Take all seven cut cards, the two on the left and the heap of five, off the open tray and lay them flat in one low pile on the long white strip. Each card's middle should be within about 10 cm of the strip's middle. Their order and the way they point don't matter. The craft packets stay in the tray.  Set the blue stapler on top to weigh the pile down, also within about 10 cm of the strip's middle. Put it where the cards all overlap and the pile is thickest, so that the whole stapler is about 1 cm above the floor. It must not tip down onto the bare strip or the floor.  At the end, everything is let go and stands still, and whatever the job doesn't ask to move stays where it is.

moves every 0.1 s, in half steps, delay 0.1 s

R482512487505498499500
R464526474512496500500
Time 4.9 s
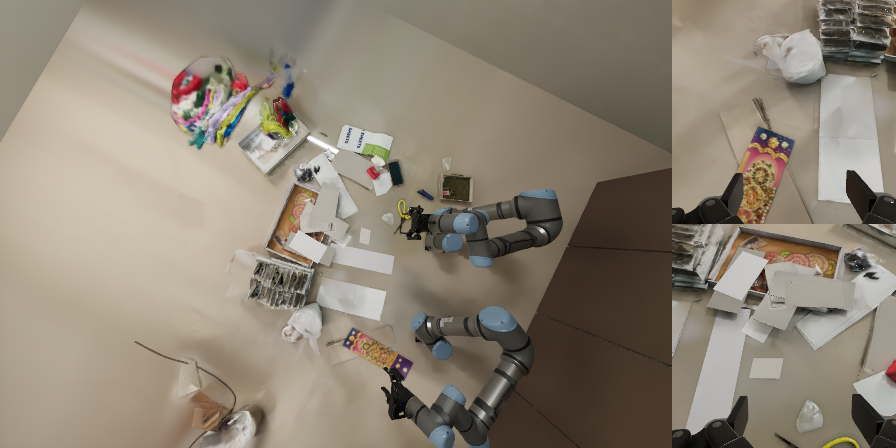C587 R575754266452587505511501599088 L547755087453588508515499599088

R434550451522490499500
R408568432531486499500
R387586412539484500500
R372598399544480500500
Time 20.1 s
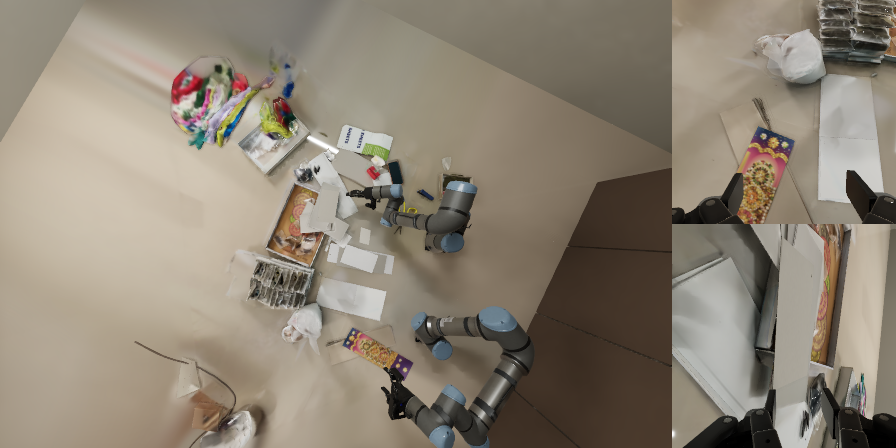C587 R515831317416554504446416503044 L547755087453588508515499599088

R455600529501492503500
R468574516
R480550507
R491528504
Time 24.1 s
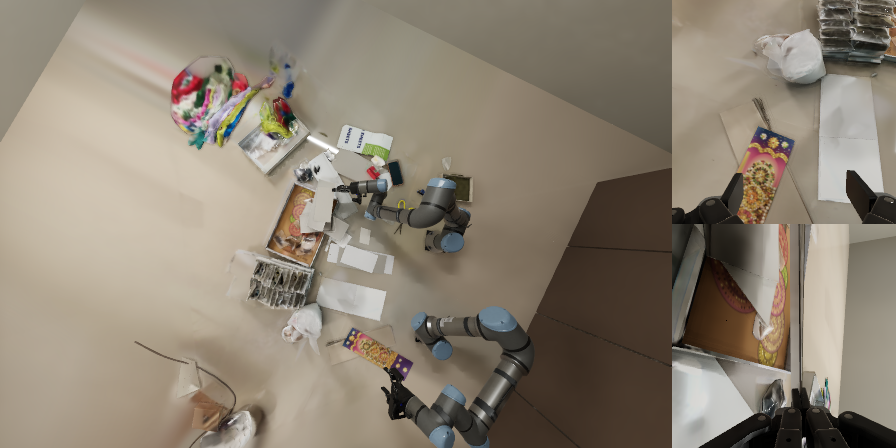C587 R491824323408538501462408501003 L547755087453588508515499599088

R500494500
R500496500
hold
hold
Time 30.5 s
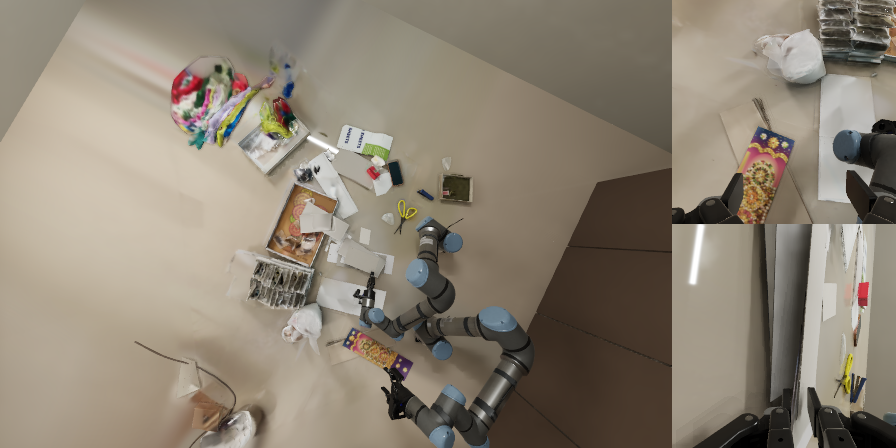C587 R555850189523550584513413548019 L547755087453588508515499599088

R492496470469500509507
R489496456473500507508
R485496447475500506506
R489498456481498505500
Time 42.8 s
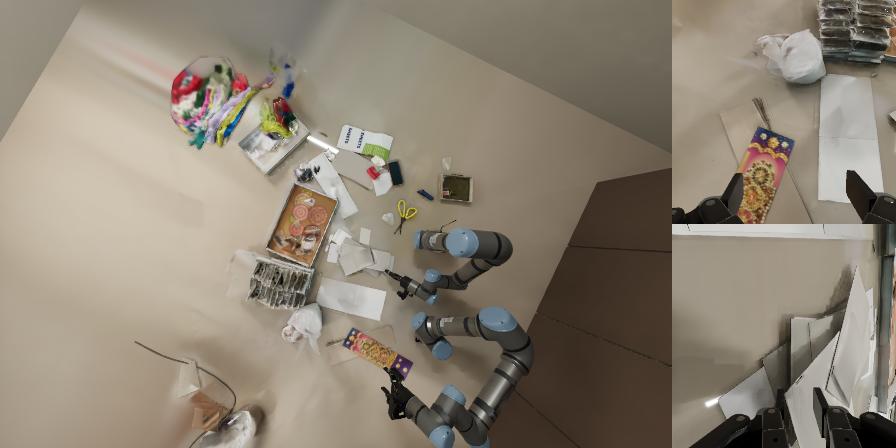C587 R578847192434565538443424532029 L547755087453588508515499599088

R510500494
R505500496
R502500497
hold
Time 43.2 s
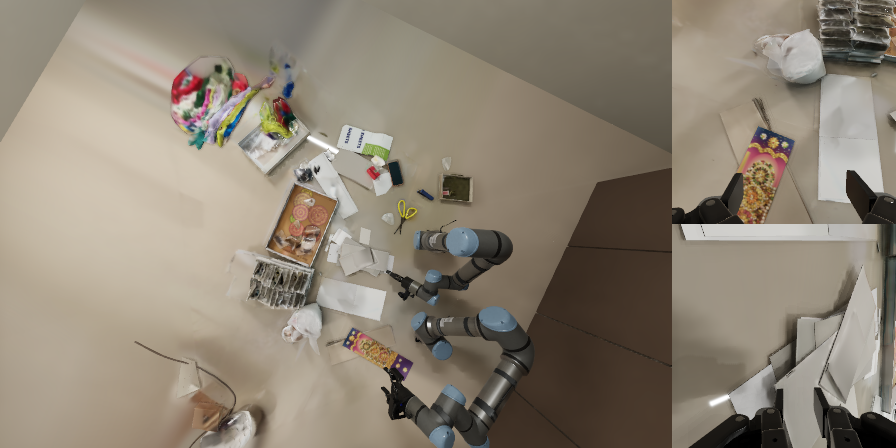C587 R580847191435567537442425533029 L547755087453588508515499599088

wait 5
R505474508502496497500
R508450514501490494500
R513406529503482488500
R517370542503474483500
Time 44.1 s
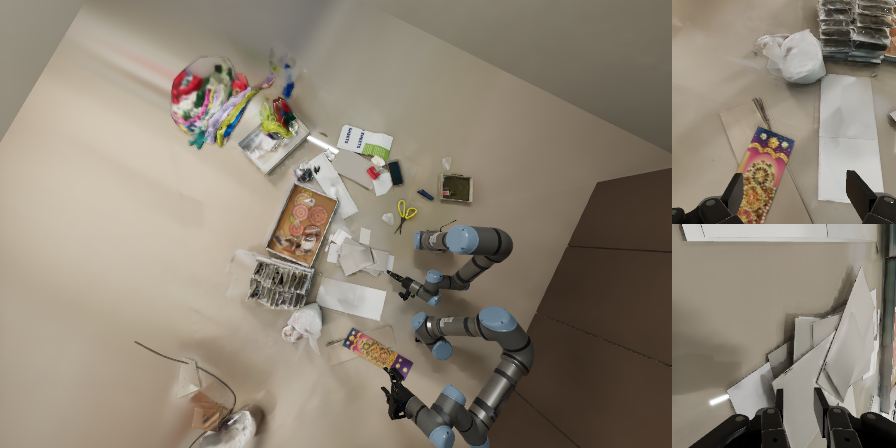C587 R580845191436567536441426532029 L547755087453588508515499599088

R486368575506464478500
R455376604506456474500
R421412634508450470500
R397444658508448470500
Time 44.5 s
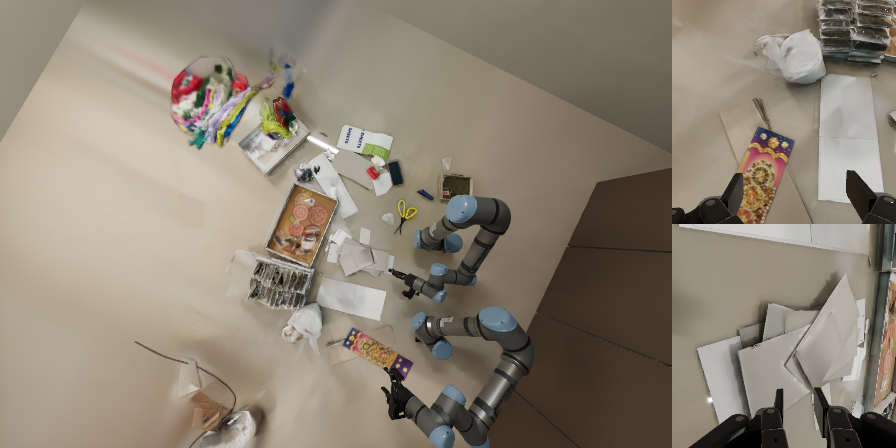C587 R579830198437572529431431522029 L547755087453588508515499599088

R397470678508448470500
R400484696508446470500
R421492716508444470500
R443494734508442467500
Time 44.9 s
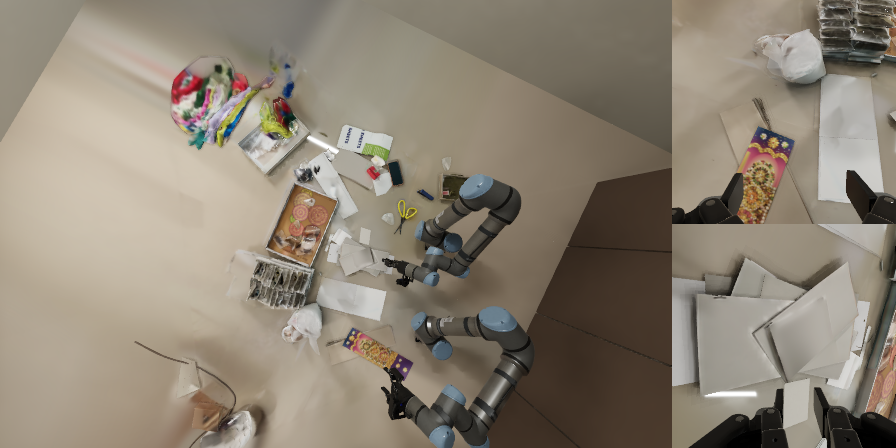C587 R568825216443579520420441506029 L547755087453588508515499599088

R477496747508440467500
R510496754507440469500
R546496755507440469500
R576494749506440471500
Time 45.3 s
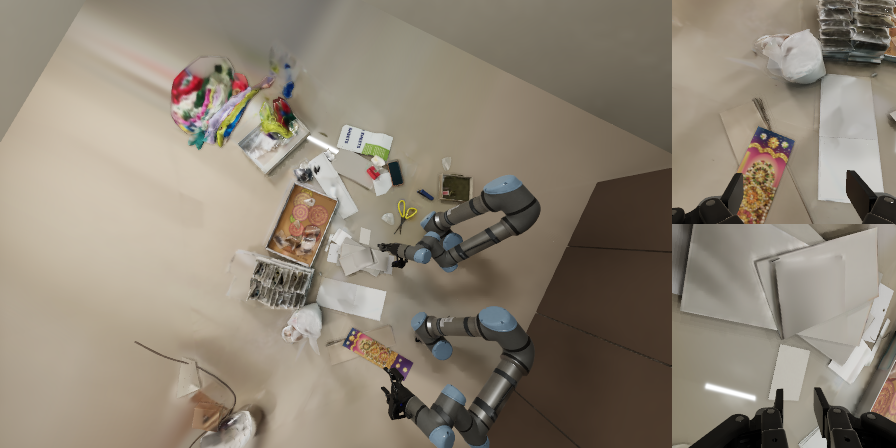C587 R564826239451586512413452488029 L547755087453588508515499599088

R607492735506444474500
R632494717506446474500
R655494694505450475500
R668496672505454475500
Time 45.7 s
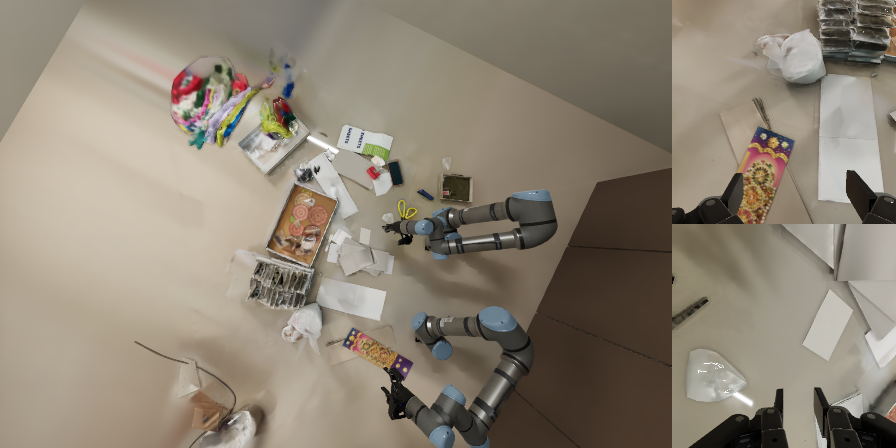C587 R574825267460592505413464466029 L547755087453588508515499599088

R679496650505456475500
R686498633504458477500
R694498620504460477500
R700498606504460477500
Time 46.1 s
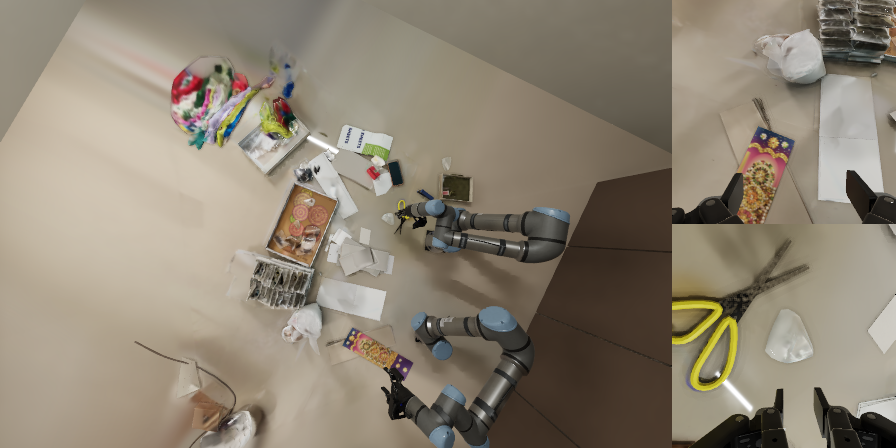C587 R595825287470595500418474450029 L547755087453588508515499599088

R706498596506462478500
R711498588506462478500
R713498580506462478511
R716498574504462477511
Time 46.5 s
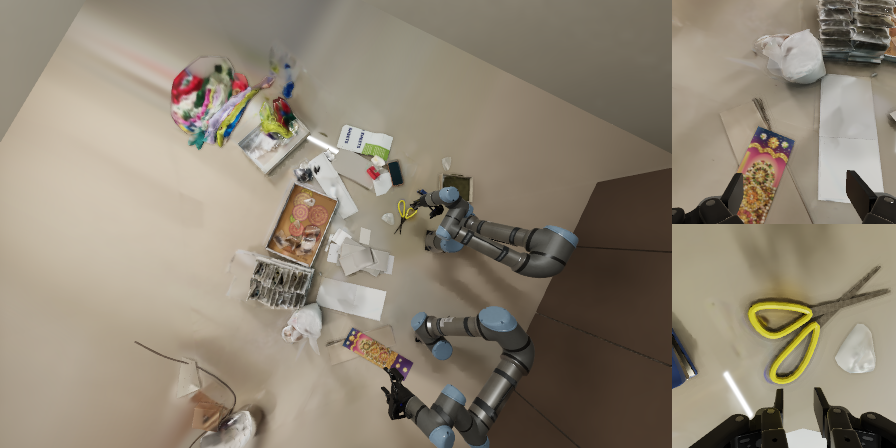C587 R619825300479598499425483436029 L547755087453588508515499599088

R713502568504462477519
R711508564504462477519
R671544548504462477515
R632576536504462477509
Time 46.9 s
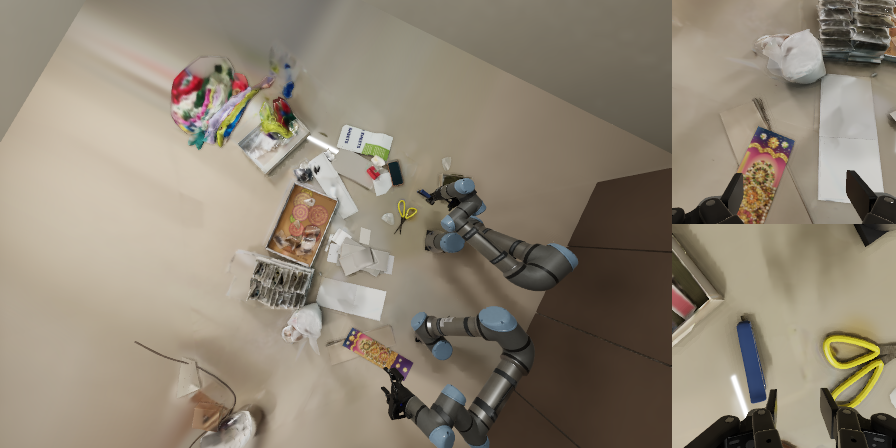C587 R644826309489599498435492425042 L547755087453588508515499599088

R586592520505468480505
R549600511503474483500
R527576505503482488500
R513550501502488492500
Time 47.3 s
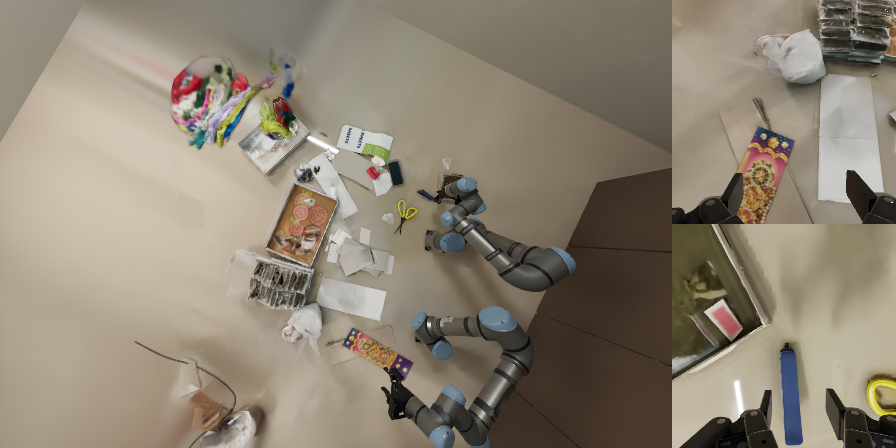C587 R657835312498600499445498416050 L547755087453588508515499599088

R507528500502494497500
R504514498
R503508499
R501504498
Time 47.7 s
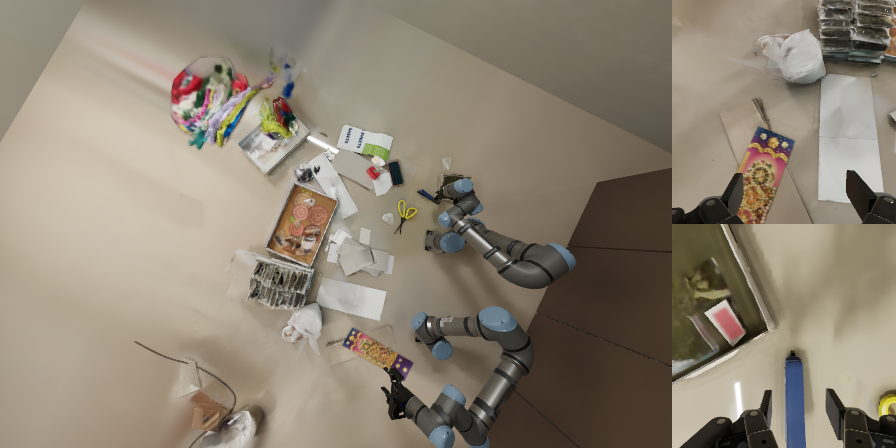C587 R658839312500600500448500414050 L547755087453588508515499599088

hold
hold
hold
hold
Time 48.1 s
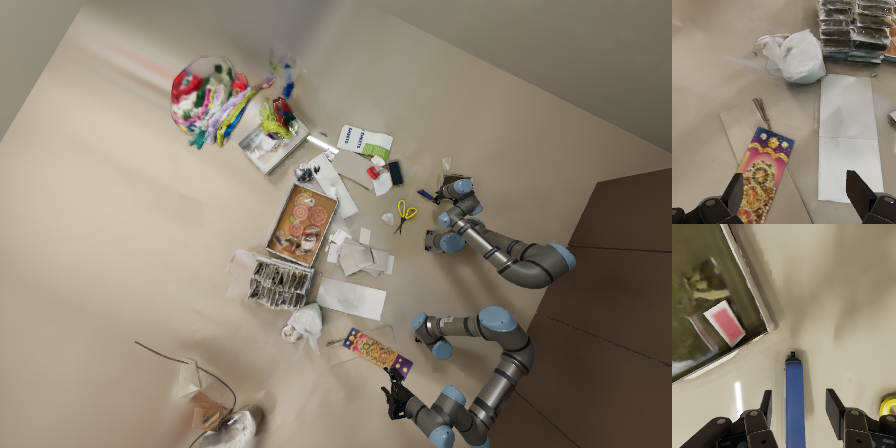C587 R658840312500600500449500414050 L547755087453588508515499599088

hold
R495516504
R493532508
R490548508
R490558508498502499500
R491562507
R495564504
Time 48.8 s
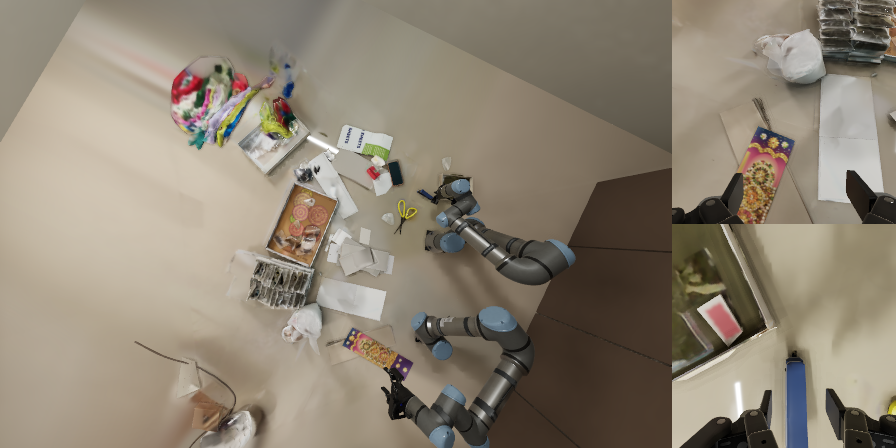C587 R657845313500600500448500414050 L547755087453588508515499599088

R496562502
R499560502
R500546500500500500475
R500534500500500500475
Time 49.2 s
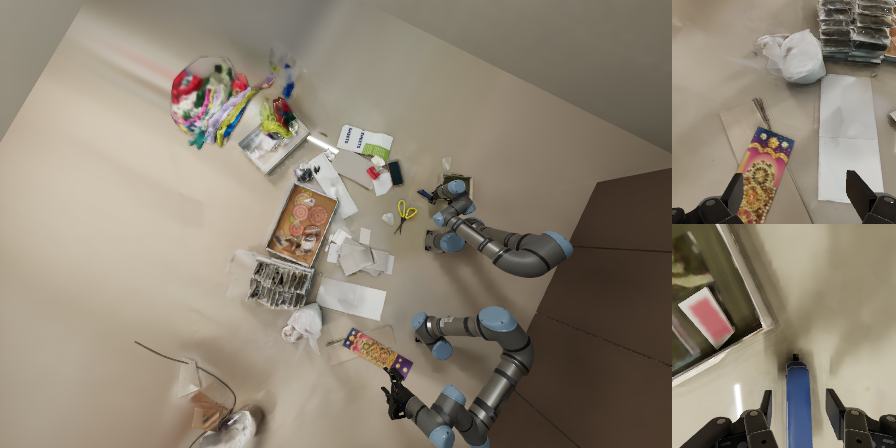C587 R656852314500600500448500415050 L547755087453588508515499599088

R500522500500500500460
R500514500500500500460
R500508500500500500460
R500504500500500500475
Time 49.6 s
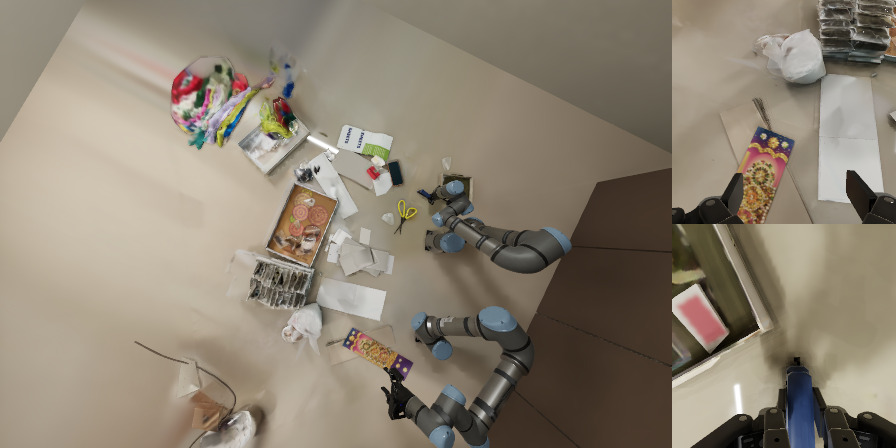C587 R656855314500600500448500415023 L547755087453588508515499599088

R500486500500500500478
R501468498500500500479
R501448498500500500479
R499430502
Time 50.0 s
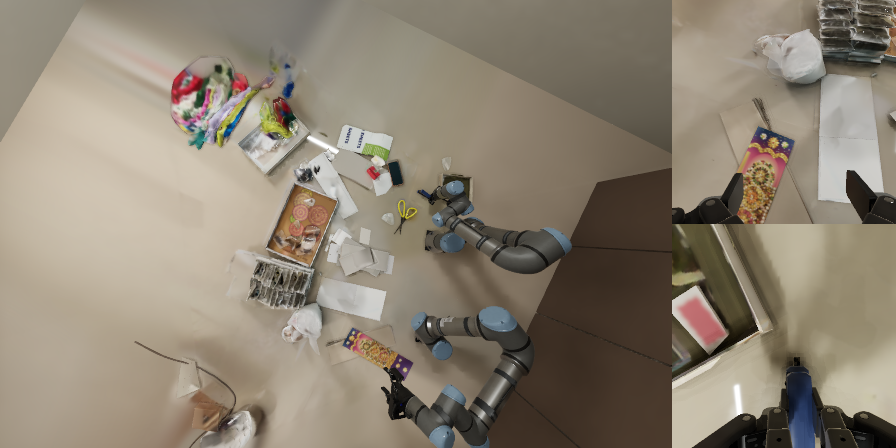C587 R657854313500600500448500415021 L547755087453588508515499599088

R499430502
R499432502
R499450502
R499466502
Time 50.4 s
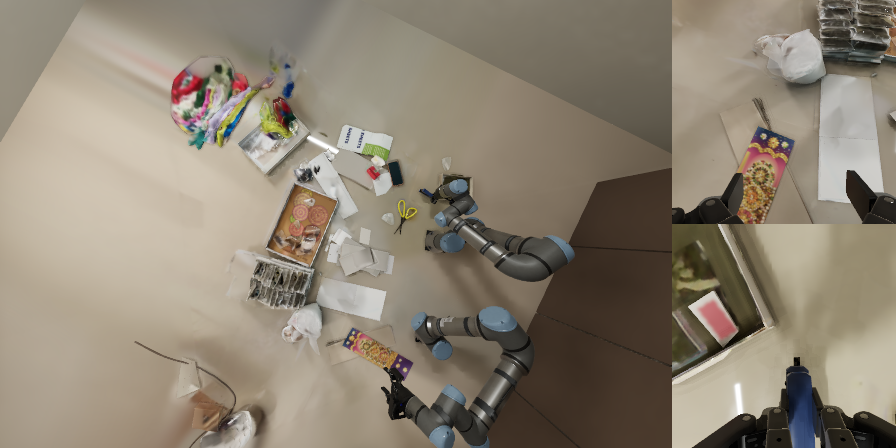C587 R657846313500600500448500415021 L547755087453588508515499599088

R499482502
R499490502
R499496502
hold
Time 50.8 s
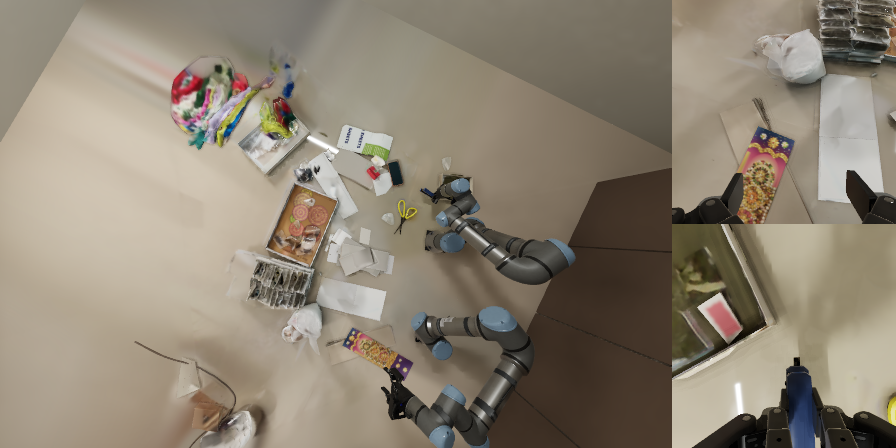C587 R656843314500600500448500415021 L547755087453588508515499599088

hold
hold
hold
hold
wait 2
